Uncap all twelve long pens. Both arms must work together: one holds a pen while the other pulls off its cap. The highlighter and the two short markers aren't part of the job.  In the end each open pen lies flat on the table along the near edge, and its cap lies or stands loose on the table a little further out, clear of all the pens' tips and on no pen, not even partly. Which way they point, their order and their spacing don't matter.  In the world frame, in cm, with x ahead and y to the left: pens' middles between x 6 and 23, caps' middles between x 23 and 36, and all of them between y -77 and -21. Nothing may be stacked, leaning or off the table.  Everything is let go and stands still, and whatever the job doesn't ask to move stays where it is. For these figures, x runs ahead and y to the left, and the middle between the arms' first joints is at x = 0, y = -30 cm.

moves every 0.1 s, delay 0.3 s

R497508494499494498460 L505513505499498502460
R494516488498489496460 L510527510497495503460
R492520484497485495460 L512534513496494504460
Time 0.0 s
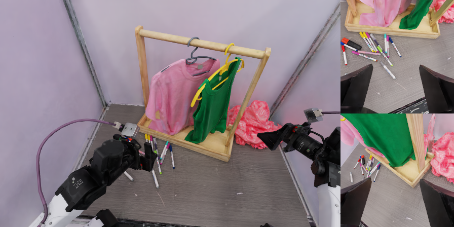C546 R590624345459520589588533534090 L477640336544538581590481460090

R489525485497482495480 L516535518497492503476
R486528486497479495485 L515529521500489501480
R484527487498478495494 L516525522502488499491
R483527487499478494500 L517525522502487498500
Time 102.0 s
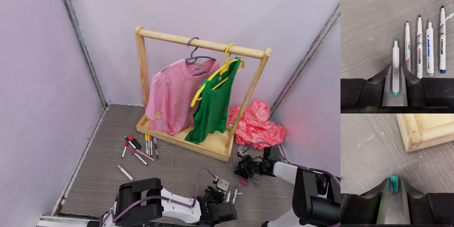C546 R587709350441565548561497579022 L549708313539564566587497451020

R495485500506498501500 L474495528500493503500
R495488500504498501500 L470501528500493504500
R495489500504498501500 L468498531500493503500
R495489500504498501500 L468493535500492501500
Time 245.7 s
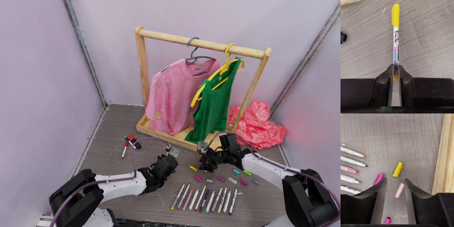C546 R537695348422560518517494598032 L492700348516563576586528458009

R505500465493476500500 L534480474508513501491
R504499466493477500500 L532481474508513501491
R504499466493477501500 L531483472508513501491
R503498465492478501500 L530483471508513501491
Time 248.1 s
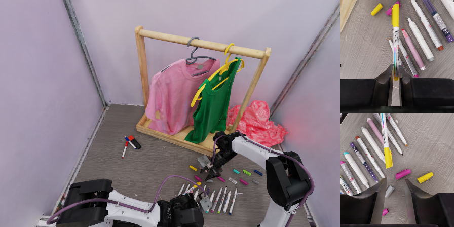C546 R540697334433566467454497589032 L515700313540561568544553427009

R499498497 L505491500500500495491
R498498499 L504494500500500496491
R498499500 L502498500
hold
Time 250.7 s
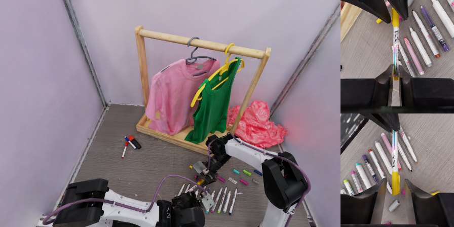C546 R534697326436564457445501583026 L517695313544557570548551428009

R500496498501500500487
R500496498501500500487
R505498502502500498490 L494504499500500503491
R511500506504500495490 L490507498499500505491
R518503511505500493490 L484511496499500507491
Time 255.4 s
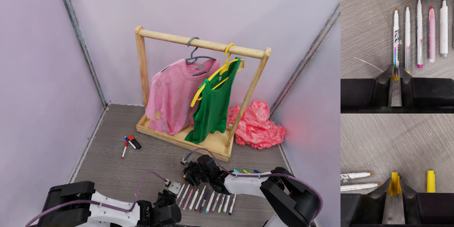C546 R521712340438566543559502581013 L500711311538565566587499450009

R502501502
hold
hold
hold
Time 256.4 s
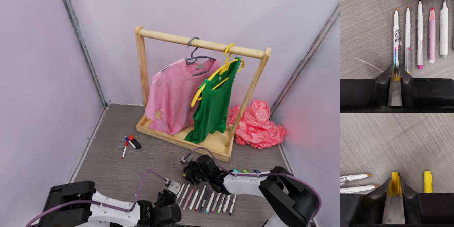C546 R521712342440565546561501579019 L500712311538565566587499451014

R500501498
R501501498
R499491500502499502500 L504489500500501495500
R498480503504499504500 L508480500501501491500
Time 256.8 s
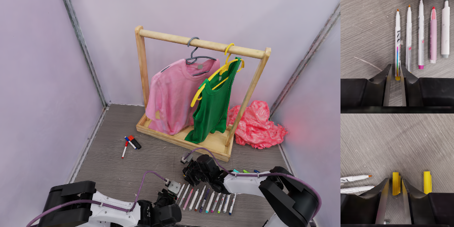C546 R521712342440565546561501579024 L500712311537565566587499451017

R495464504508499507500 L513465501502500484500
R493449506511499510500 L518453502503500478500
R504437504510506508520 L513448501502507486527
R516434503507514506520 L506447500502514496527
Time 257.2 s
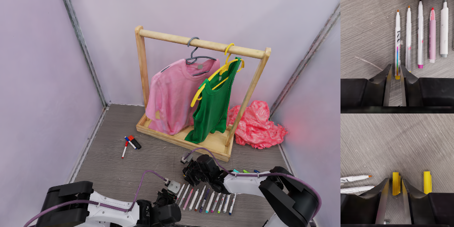C546 R521711342440565546561501579024 L500710311539565566587497451017

R531445498503519502515 L499450499502518505520
R539458495499521500500 L495455498503521509500
R537471495498519499500 L492469495502520512500
R540479494496519499500 L488474494503521513500
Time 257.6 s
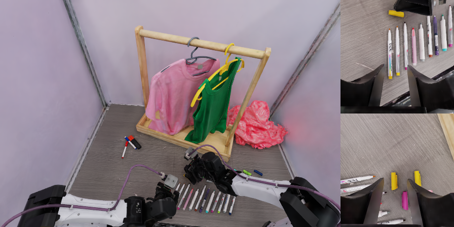C546 R523697343440559554566498575043 L504695312551557565584485448043

R544480494496520499500 L486472493503521513500
R541481495497518500500 L488471494503520510500
R543479494498518501500 L493477495503515506500
R541481493498518501500 L498489496502511504500
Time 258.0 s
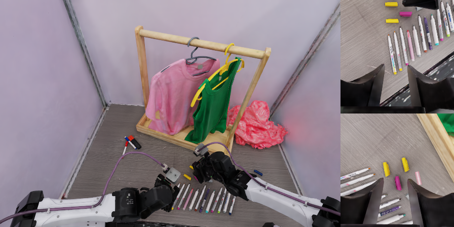C546 R534690340452561563578498562044 L501683312555561557576493435044

R539484493498517500500 L500498496502507503500
R527487494499512501500 L503498497501505501500
R523489495499510501500 L505495499502504498500
R520489496500509501500 L506494500502503497500
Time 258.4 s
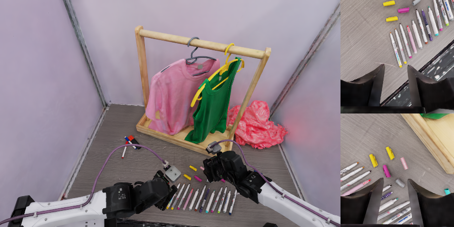C546 R546685339464563568588499547044 L498678311556565552568499427044

R520487497501509502500 L506493500502502497500
R517485499502508502500 L506493501502501496500
R514485500502507502500 L506493501501501496500
R511487500502506502500 L505494501501500496500
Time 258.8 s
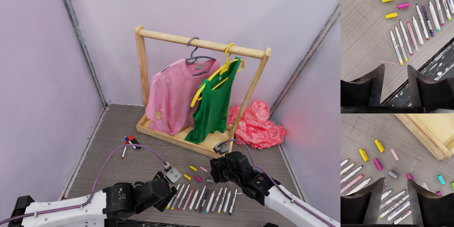C546 R553685337472567569592499538044 L497679310556566550566501425044

R510486500502505502500 L504495501
R509483502503505503500 L502497500
R509482502504505503500
R506482503505504503500
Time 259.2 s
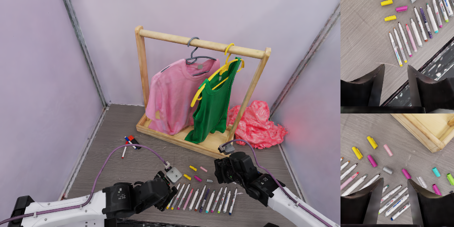C546 R558684336477568569595499533044 L499677311558564550566500424044

R503482504505503503500
R501482505505502503500
R500483505505502503500
R499483506505502503500
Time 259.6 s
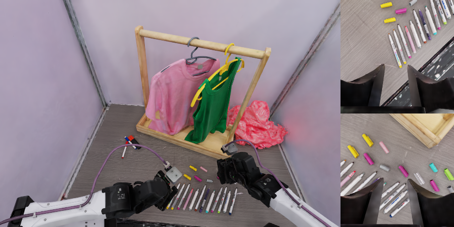C546 R561684335480569569596499529044 L499677311559563550566499424044

R499482506506501503500
R498483506505501503500
R499486505504501502500
R499492503503500501500
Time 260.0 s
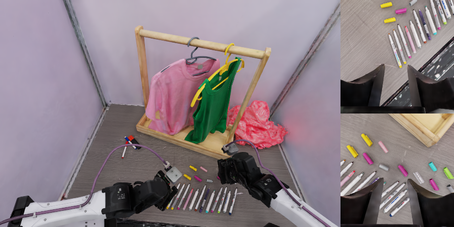C546 R561684335480569569596499528044 L499677311559563550566499424044

hold
hold
R500502500
R500503500
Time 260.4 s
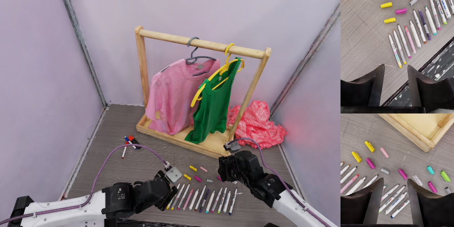C546 R561680336479566573596500527044 L499677311559563550566499424044

R500503500
R500503500
R500503500
R500503500
R500503499
R500504499
R501503499
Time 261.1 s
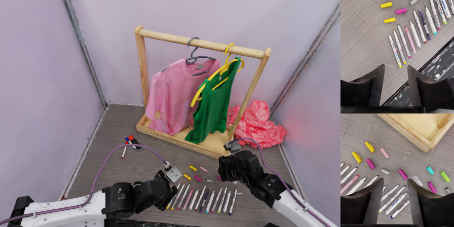C546 R561679336479565573596500527044 L499677311559563550566499424044

R500502499
hold
hold
hold
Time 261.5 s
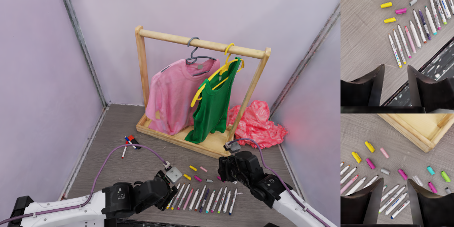C546 R561680336479565573596500527044 L499677311559563550566499424044

hold
hold
hold
hold
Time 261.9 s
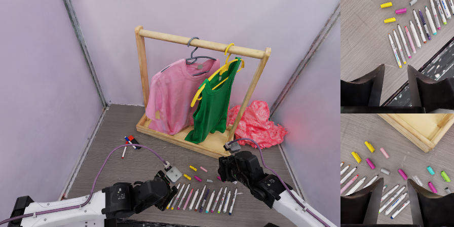C546 R561680336479565573596500527044 L499677311559563550566499424044

hold
hold
hold
hold
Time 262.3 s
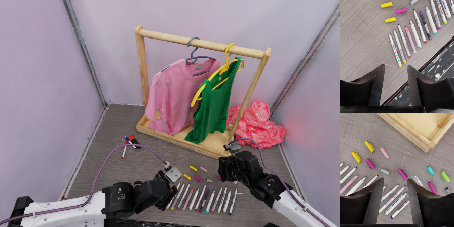C546 R561680336479565573596500528044 L499677311558564550566499425044

hold
hold
hold
hold
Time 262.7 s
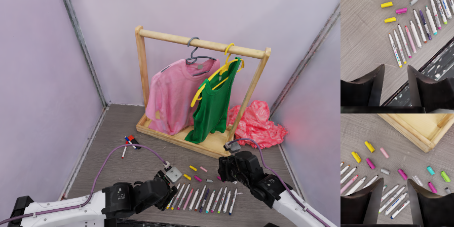C546 R561680336479565573596500528044 L499677311558564551566500425044

done
